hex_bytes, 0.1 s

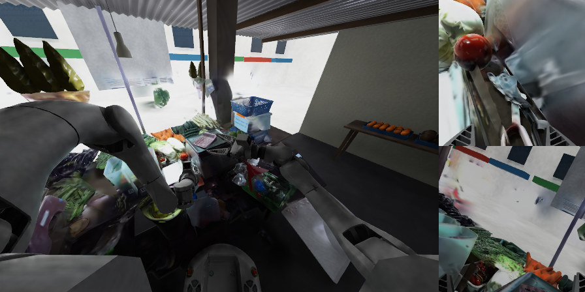R -29 352 561, -88 9 47, 39 -41 82, 104. L -177 573 568, -14 52 85, 99 0 16, 58. Base. Camera 722, 0 55 83, 100 0 0

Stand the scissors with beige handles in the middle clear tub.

8008008008008008001FE7DD8228227F38157FF7FD800800800
